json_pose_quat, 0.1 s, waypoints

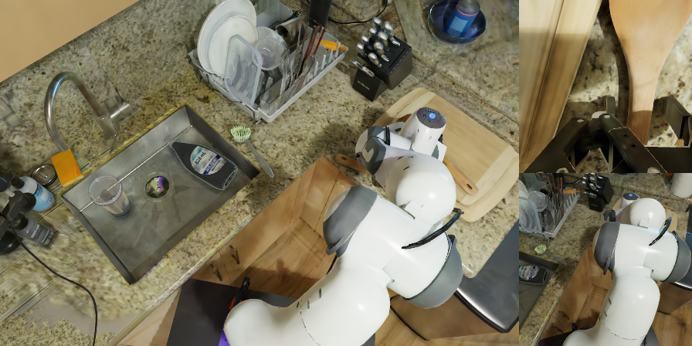R 573 -272 13, 1 0 -100, -96 29 0, 53. Camera 1 32 1081, 44 8 -90, 18 -98 0
{"arm": {"position": [0.573, -0.272, 0.013], "rotation": [0.004, -0.598, 0.802, 0.000], "gripper": 0.053}}

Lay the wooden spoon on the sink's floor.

{"arm": {"position": [0.573, -0.272, 0.014], "rotation": [0.002, -0.594, 0.804, 0.004], "gripper": 0.013}}
